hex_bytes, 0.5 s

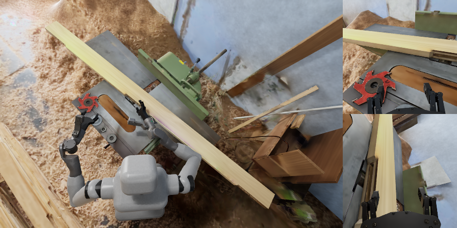R -43 1197 536, -46 19 87, 26 -91 33, 72. L -346 1180 445, 22 26 94, 97 1 -23, 72. Camera 1329, 15 92 37, 99 -16 0

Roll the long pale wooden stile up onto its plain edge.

7B36AA8E278A7AB71A000800800800800800800000
